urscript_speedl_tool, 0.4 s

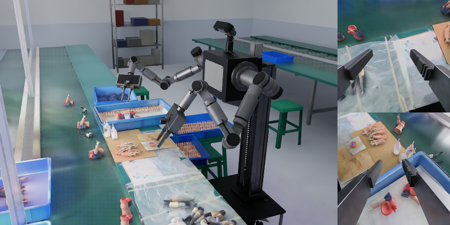R -283 659 2055, -14 71 -69, -98 0 20, 34. L -43 640 1369, -54 84 -4, -9 -1 100, 62. Camera 869, 0 34 94, 100 0 0

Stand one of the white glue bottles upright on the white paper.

speedl(in_tool([0.005, 0.021, 0.043, -0.10, -0.05, 0.11]), a=5) # right
rq_move(167) # right
speedl(in_tool([0.000, 0.000, 0.000, 0.00, 0.00, 0.00]), a=5) # left
rq_move(86) # left
